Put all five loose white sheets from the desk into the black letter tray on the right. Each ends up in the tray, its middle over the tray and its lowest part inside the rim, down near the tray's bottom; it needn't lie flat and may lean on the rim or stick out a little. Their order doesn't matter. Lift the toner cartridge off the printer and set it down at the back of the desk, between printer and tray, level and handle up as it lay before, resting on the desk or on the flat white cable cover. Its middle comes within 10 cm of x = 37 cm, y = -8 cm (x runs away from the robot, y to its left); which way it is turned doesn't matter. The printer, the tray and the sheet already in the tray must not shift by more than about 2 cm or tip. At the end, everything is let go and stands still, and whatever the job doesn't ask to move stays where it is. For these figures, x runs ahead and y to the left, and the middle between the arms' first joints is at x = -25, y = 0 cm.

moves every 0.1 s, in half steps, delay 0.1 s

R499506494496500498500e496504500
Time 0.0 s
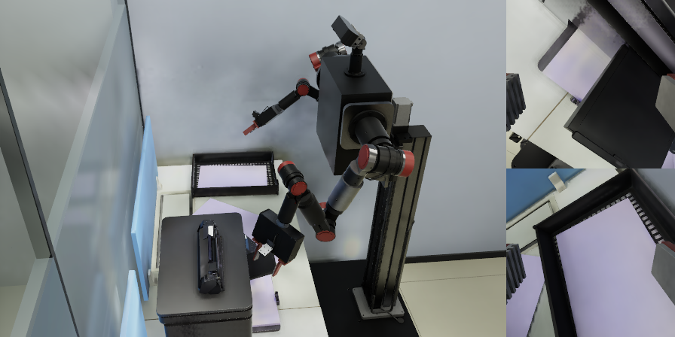C534 R491790747424564495525537589070e613771753 L508787542471596496428481566070e556774570

R493522473490500495500e484510496 L499498506
R484544444481498490500e469520491 L499498506
R479560413474496483500e449528484 L498498504
R476570387468494476500e432534481 L500500504
R479576361467490470500e416536479
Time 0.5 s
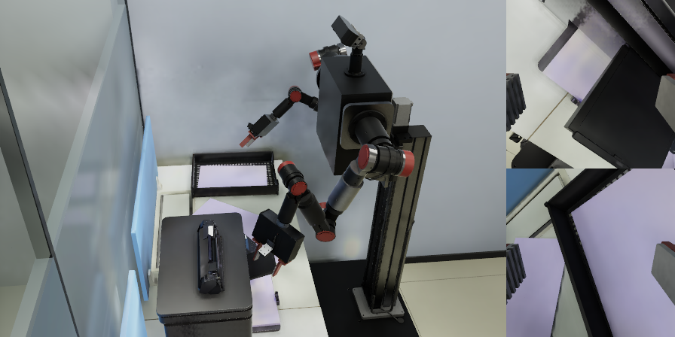C534 R488801732432571481529550581070e603776751 L508787542471596496428481566070e556774570

R483574345471486467500e404534477
R491570340478484463500e392528474
R503566345486482460500e386520474
R509562362496482459500e378512473
R514558391510482461500e376500474
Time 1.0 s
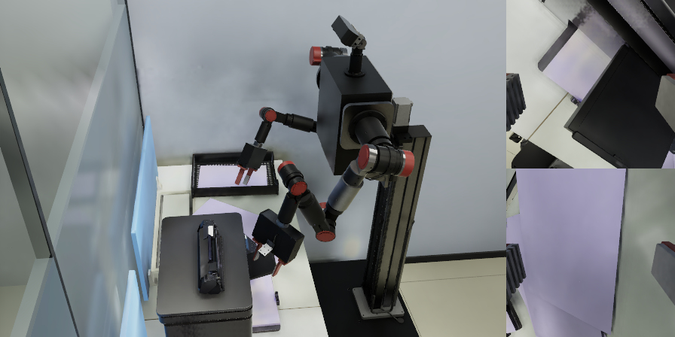C534 R486821690465583457539555574070e576783744 L508787542471596496428481566070e556774570

R514552425522486466500e380490477
R506548460529492471500e388482478
R495540491535496478500e395474481
R486532519538500484500e407470484
R478522534537502490500e421470485
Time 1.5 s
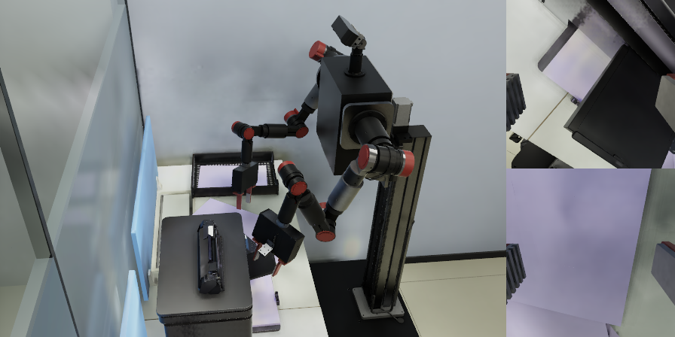C534 R489835677495597477546522586070e546779738 L508787542471596496428481566070e556774570

R476512538533504494500e437472487
R478506534525506497500e455478491
R484500520514504500500e476488497
R495502508e494496499
hold
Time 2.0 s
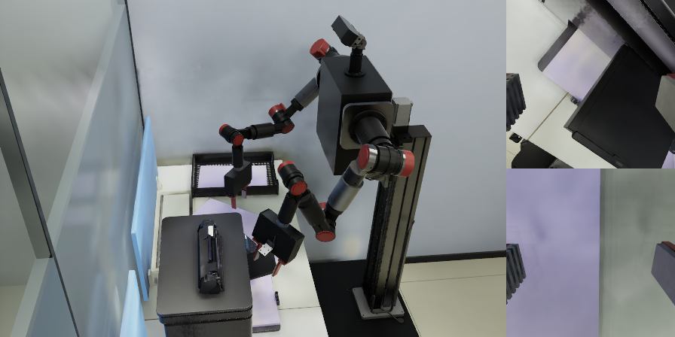C534 R484837685501600500550500586070e532773735 L508787542471596496428481566070e556774570

hold
hold
hold
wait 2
R500510502500500502491
R502520502500500500491
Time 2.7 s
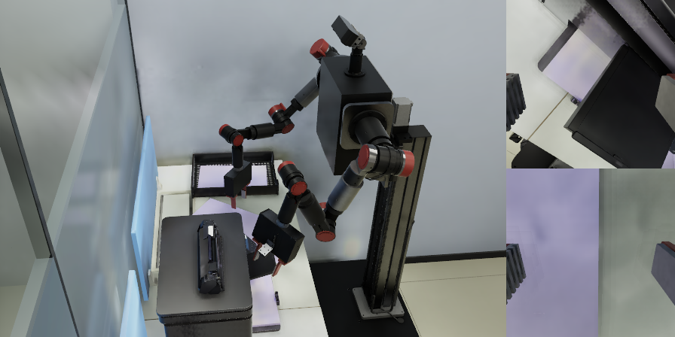C534 R484837685501600500550500586068e532773735 L508787542471596496428481566070e556774570

R502524504500500500488
R502522502500500500491
R502512500
R500512500500498500490
R500518502500498500491
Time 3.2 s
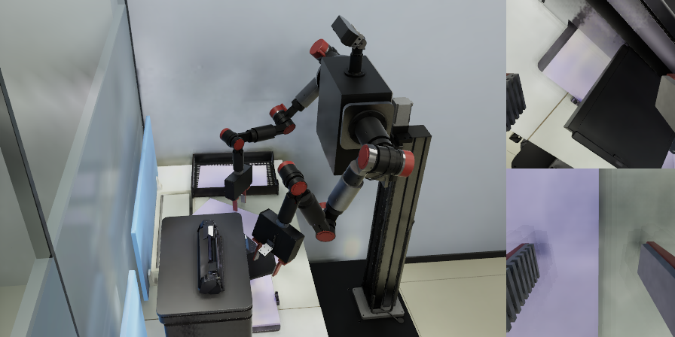C534 R485842685501600500550500586052e533774735 L508787542471596496428481566070e556774570

R502514502
R502510500
R500512500
R500514500
R500512500
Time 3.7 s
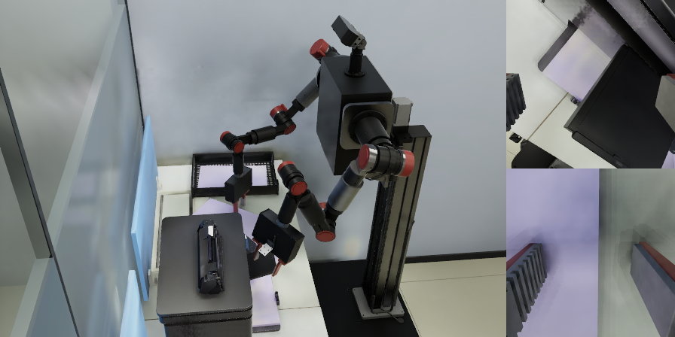C534 R485846686501600500550500587047e534774735 L508787542471596496428481566070e556774570

R500506500
R500502500500500500460
R500502500500500500460
R502502500500500500463
R500500500500500500476
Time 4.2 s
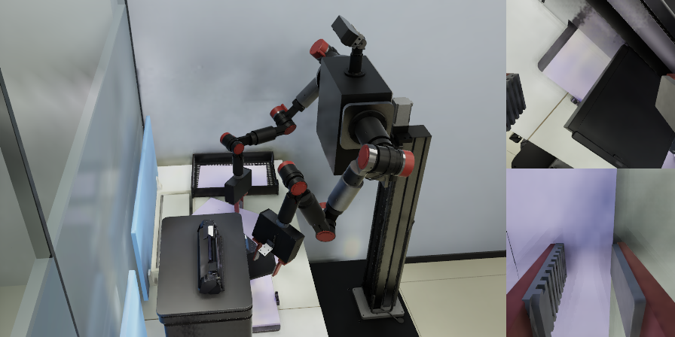C534 R484847686500600500550500587019e534774735 L508787542471596496428481566070e556774570

R500500500500500500487
R500500500498500500492
R500500500498500500492
R500500500500500500492
R500490500
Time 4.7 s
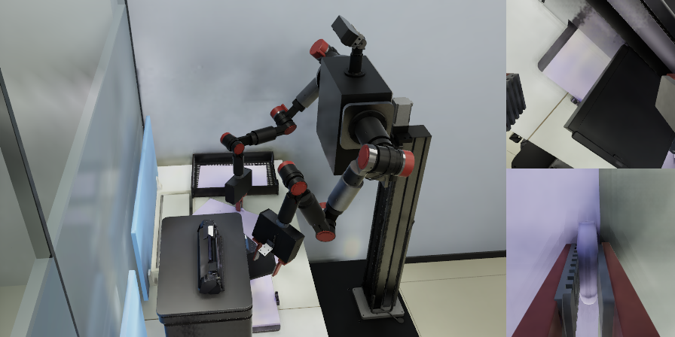C534 R485847686501600500550500587008e534774736 L508787542471596496428481566070e556774570

R500478500
R500474500
R500476500
R500486500
R498496500
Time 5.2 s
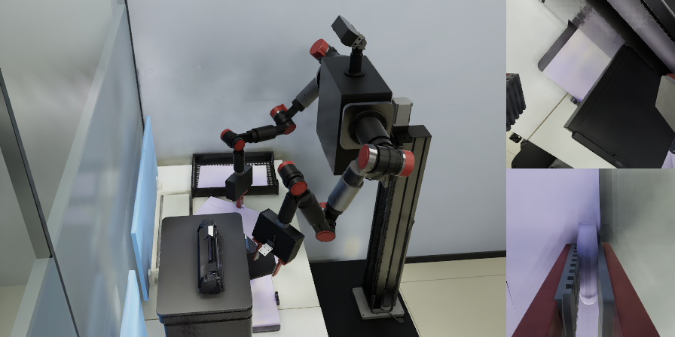C534 R485842685501600500549500587008e534774736 L508787542471596496428481566070e556774570

hold
hold
R498494502500498500492e500500500
R493478505502488502492e496498496
R489460511506478503492e493494491
R486442517510470501492e485490486
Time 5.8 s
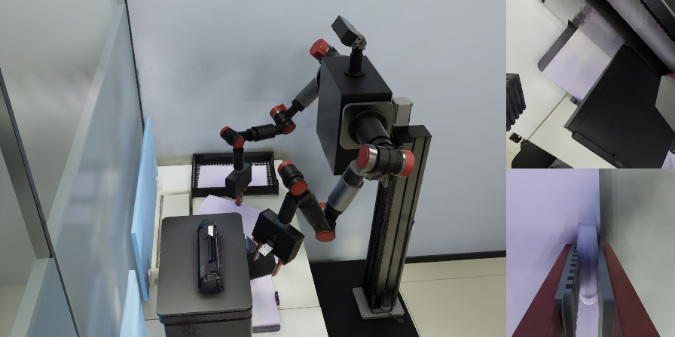C534 R484839687500600501544499590008e533773735 L508787542471596496428481566070e556774570

R484430520510464501492e484488482
R485424523510464499492e484488482
R489420527510464499492e482486480
R493422527508466497492e486486482
R499428526509470495492e486486482
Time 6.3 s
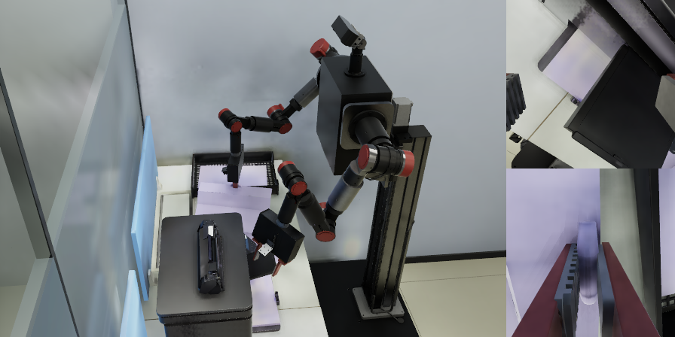C534 R481821692498599510514490599008e529771731 L508787542471596496428481566070e556774570

R502438520506476497492e488488485
R504454515504482496492e491492489
R503474510502490498492e495494493
R500490504e498498498
hold
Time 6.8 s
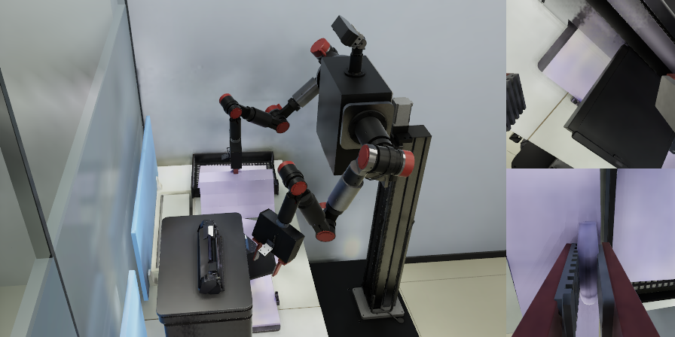C534 R481807697499599515493485599008e526768728 L508787542471596496428481566070e556774570

hold
hold
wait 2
R495508511e504504504
R481530546e516516520
R468556595504502502492e532528540
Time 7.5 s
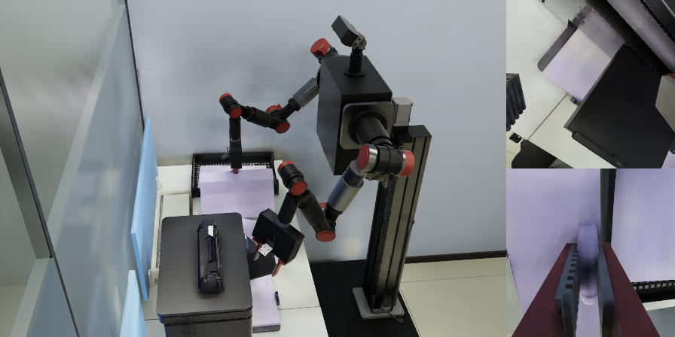C534 R480808700499599515492485599008e528769729 L508787542471596496428481566070e556774570

R466576645510506505492e544534555
R476584684516504504492e555536564
R491578710522502500492e557532567
R510562706526500499492e554524560
R517542675524500499492e545516549
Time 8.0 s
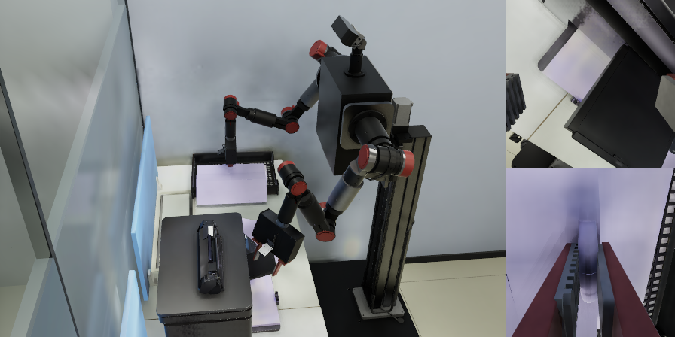C534 R474827744497596528494472596008e539777743 L508787542471596496428481566070e556774570

R516524610514500498492e529510531
R509508543506500499492e511502511
R501500508
hold
hold
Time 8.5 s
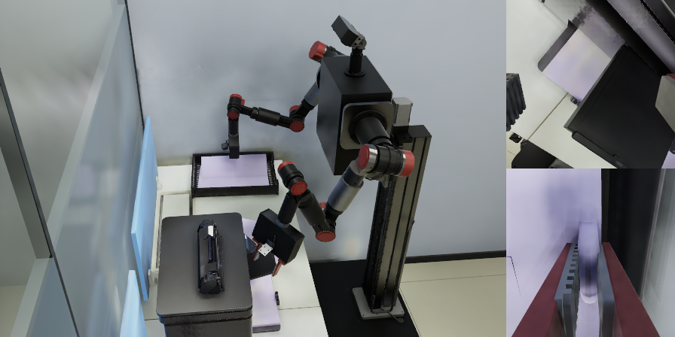C534 R476832764498593536493463593008e545779749 L508787542471596496428481566070e556774570

hold
hold
R500512500
R500524500
R502526500
R502524500
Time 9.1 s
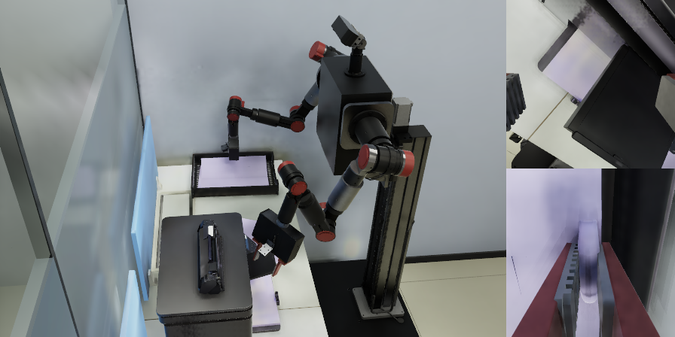C534 R476835764497593537493463593008e546779749 L508787542471596496428481566070e556774570

R500522502
R500520502
R500518500
R500510500
R500502500500500500520
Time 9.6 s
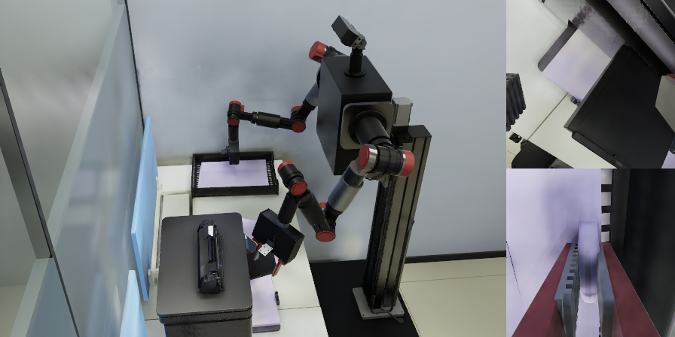C534 R476840764497593537493463593008e547779749 L508787542471596496428481566070e556774570

R500500500500500500520
R500500500500500500514
hold
hold
hold
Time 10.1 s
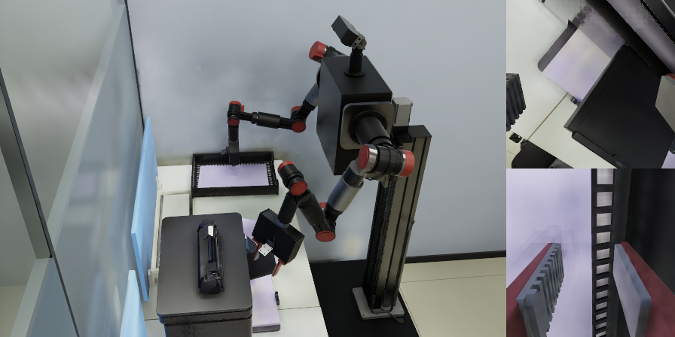C534 R476840764497593537493463593027e547779749 L508787542471596496428481566070e556774570

hold
R501490494500500500514
R501482490500500500514
R501478488500500500520
R501478488500500500514
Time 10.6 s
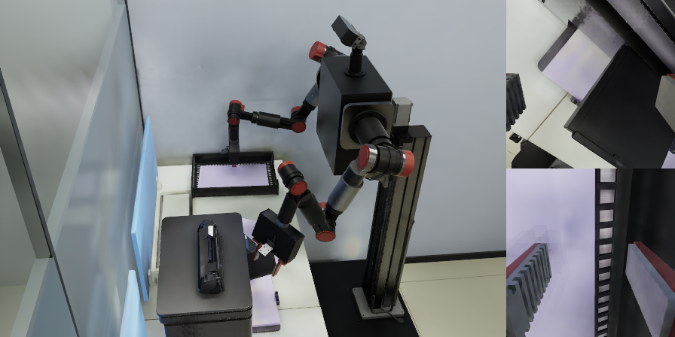C534 R477838763497593537493463593045e547779748 L508787542471596496428481566070e556774570

R499478488500500500520
R499478490500500500514
R501488494500500500506
hold
hold
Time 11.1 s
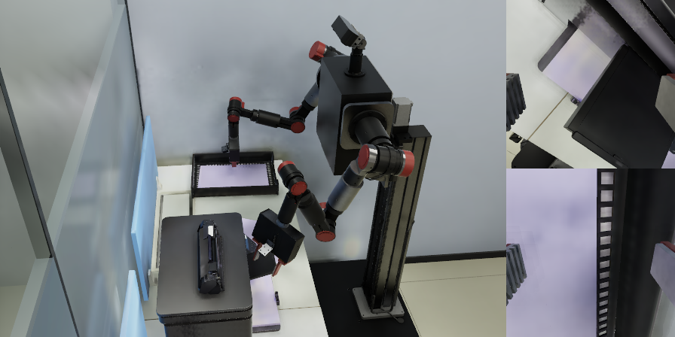C534 R477833760497593537494463593069e545779746 L508787542471596496428481566070e556774570

hold
R501494468496502500500e498500486
R510474392484506500500e491496449
R524446318472508501500e492490411
R537424285468508501500e494484393
R545422308472506497500e495478401
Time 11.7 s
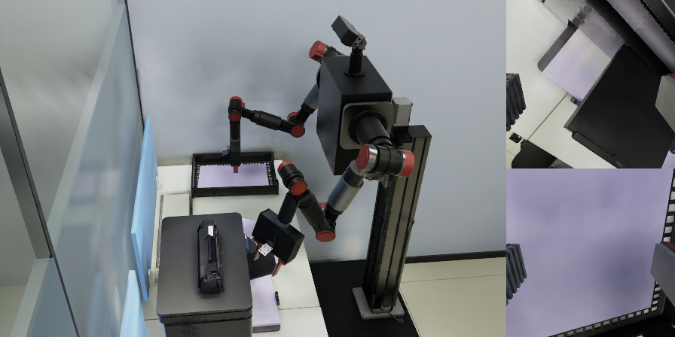C534 R481825733499597523498477597069e544778735 L508787542471596496428481566070e556774570

R533444379482504498500e497482435
R513476451492500499500e501492474
R503494490
hold
hold
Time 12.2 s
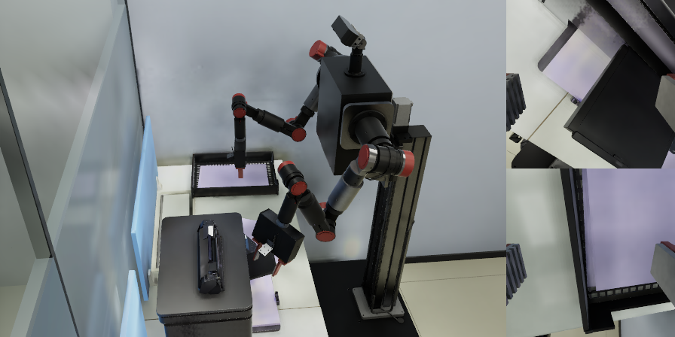C534 R486815711500599512500488599069e544775722 L508787542471596496428481566070e556774570

hold
R499508488e503500494
R497528457498502502500e508498481
R497552417494504501500e516494466
R507570382492506501500e521490454
R519576361490506501500e524486448
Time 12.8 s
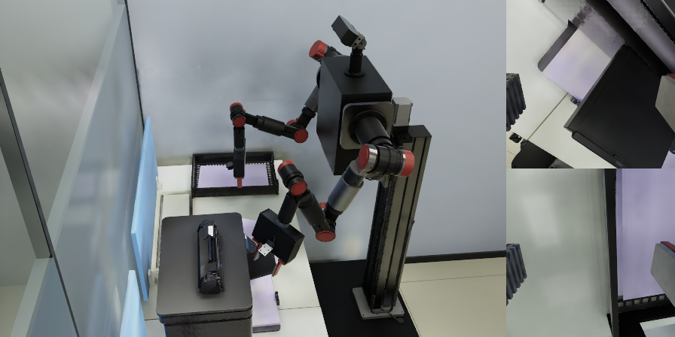C534 R485822703500599511502489599069e545774718 L508787542471596496428481566070e556774570

R534572353488504499500e524484446
R541562362488504499500e523484452
R540550390490504501500e520486464
R527528433494502501500e515492477
R511508475e503496490
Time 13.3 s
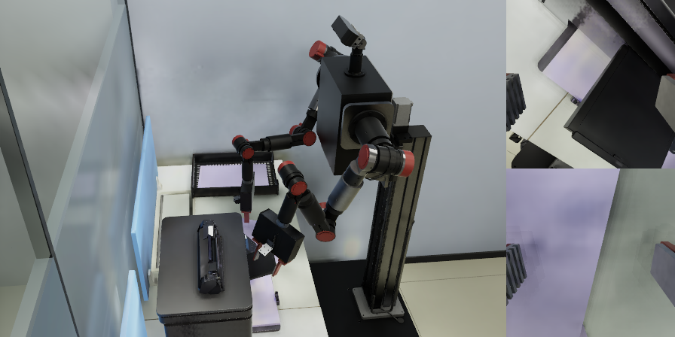C534 R495840666500600500508500600069e551770706 L508787542471596496428481566070e556774570

R503500494
hold
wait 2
R498510498
R498518496
R500516496
